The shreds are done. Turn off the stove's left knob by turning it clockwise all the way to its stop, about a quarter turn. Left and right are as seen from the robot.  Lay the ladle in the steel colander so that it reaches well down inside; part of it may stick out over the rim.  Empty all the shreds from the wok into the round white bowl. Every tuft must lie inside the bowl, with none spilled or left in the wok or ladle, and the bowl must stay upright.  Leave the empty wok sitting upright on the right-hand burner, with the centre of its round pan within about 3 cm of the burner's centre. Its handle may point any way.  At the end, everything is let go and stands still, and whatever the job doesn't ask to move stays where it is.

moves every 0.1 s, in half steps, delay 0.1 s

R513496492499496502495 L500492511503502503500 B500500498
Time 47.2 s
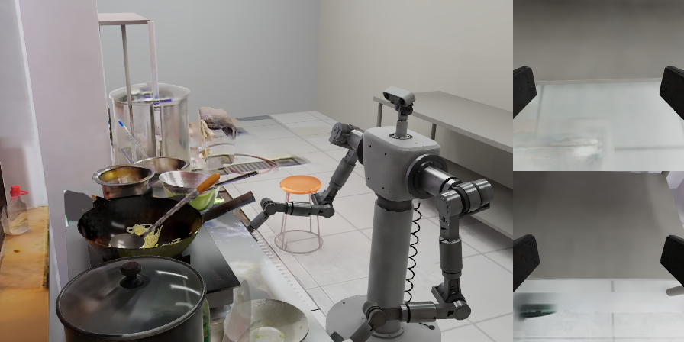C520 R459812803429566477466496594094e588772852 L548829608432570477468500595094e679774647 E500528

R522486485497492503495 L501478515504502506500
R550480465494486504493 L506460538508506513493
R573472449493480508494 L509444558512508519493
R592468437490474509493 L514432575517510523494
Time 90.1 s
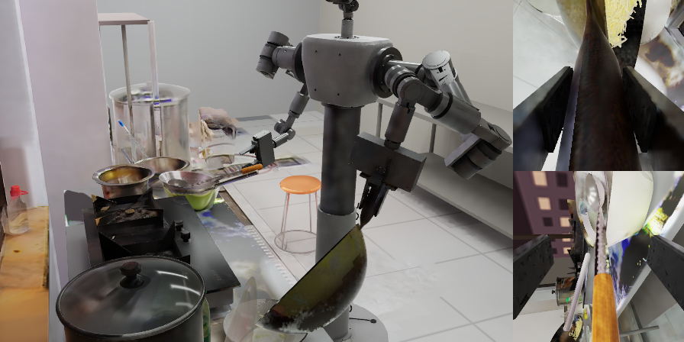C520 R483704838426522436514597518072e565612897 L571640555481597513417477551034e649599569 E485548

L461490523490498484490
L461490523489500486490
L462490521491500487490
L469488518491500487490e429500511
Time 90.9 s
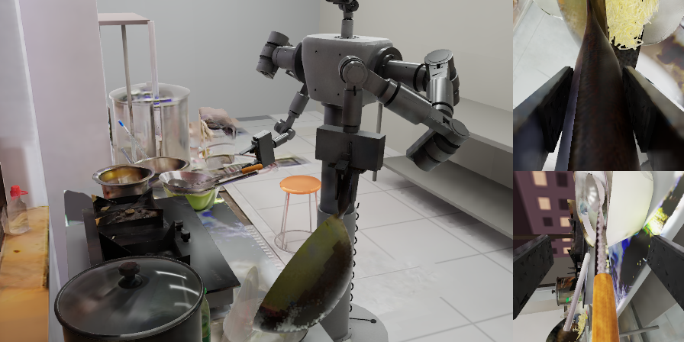C520 R483704838426522436514597518072e565612897 L557636563499600501416498553034e623596571 E485548

L482488509496498491490e450500515
L481490511493498492490e448506519
L479490514493498492490
L481490511493496492490
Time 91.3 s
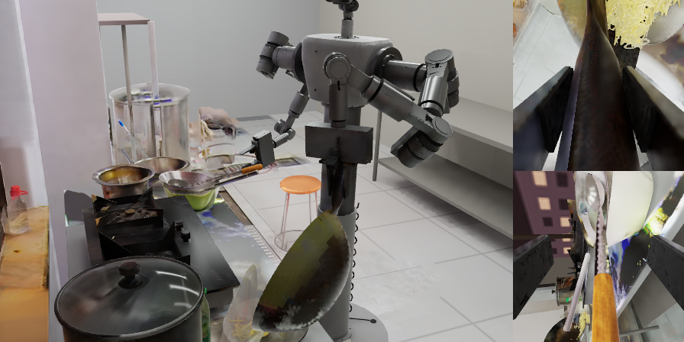C520 R483704838426522436514597518072e565612897 L553634566506600498416506553034e612595575 E485548

L481490511493496492490
L481488511494498490490e453500523
L482488509496498491490e452502525
L481490511495498493490
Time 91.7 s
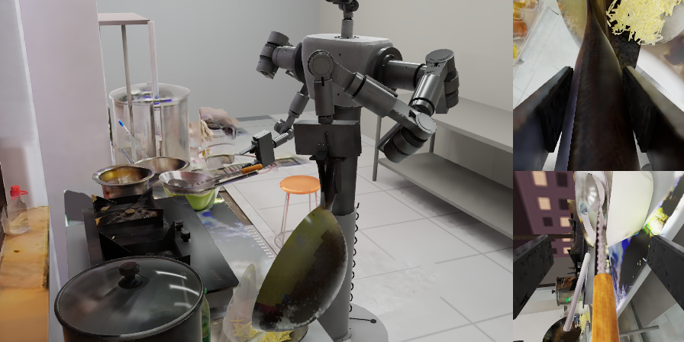C520 R483704838426522436514597518072e565612897 L548632569512599495416513553034e603593578 E485548

L483490512493498492490
L481490511493498492490
L481490511493498492490
L481486511493496492490e458492526
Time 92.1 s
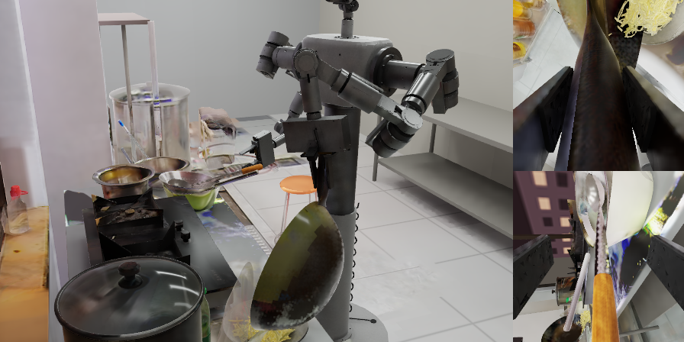C520 R483704838426522436514597518072e565612897 L544630571517598492417518552034e596591582 E485548

L480486512493496492490e456492529
L478486513491496491490
L478482513491498491490
L478482513493498492490
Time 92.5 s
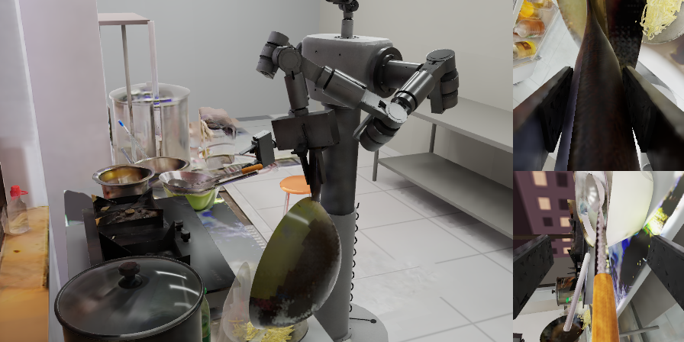C520 R483704838426522436514597518072e565612897 L539628574524596488419527552034e587588588 E485548

L478484513493496492490
L481484511490496493490
L482486509492496494490e464492531
L488490505494496495490e470500528
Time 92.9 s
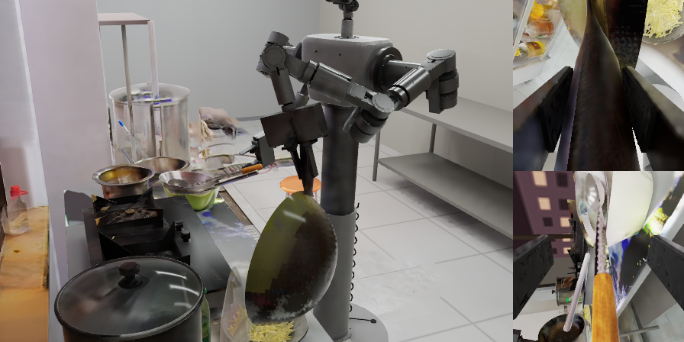C520 R483704838426522436514597518072e565612897 L535625577529595485421532552034e580583593 E485548

L493492505495496497490
L497496501496496500490
L501496498496494500490
L502496496496494500490
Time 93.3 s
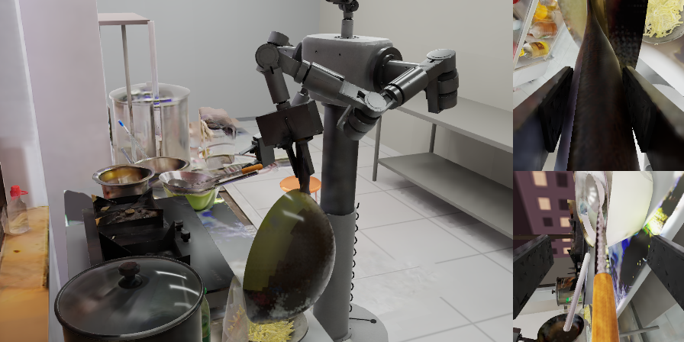C520 R483704838426522436514597518072e565612897 L533624578531594483422535551034e576583596 E485548

L504496497
L504496497
L502496496
hold
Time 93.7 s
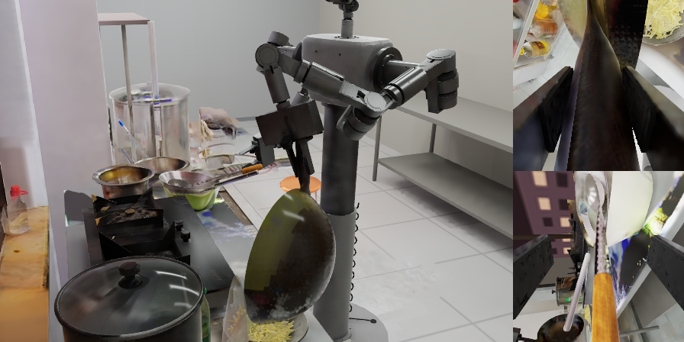C520 R483704838426522436514597518072e565612897 L533624578531593483421536550034e576583596 E485548

hold
hold
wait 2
L507498495502500501490
L513496491504500504490
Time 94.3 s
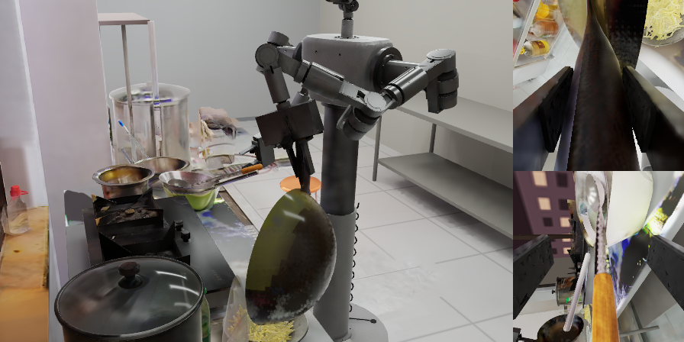C520 R483704838426522436514597518072e565612897 L533624578531593483421536549034e577584596 E485548

L529490483506502510490
L541486476509502513490
L555484465513500520490
L563482458515502523490
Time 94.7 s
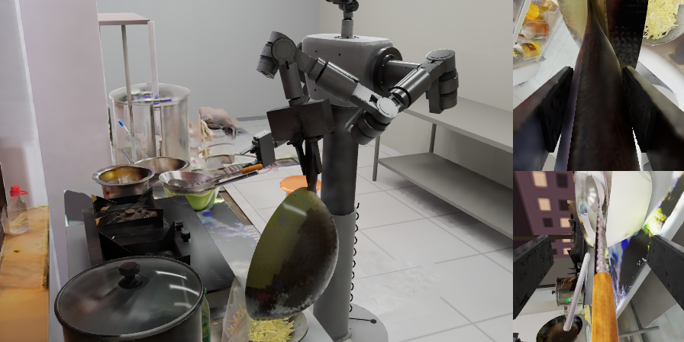C520 R484704839426522436514597518072e566612897 L539621574523597488419526552034e585586589 E485548

L566486457518502527490
L565490459521502530490
L556498468521504530490
L547504472521506530490
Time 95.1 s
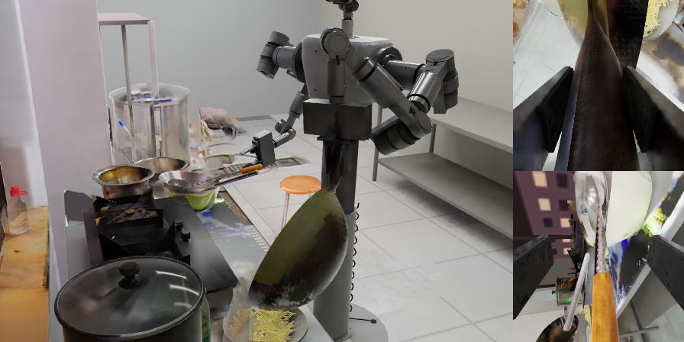C520 R484704839426522436514597518072e566612897 L553619565502600501416501554034e604593578 E485548

L538512478520506532490
L529518486520506532490
L522522491521506530490
L518522496520506532490e569546496
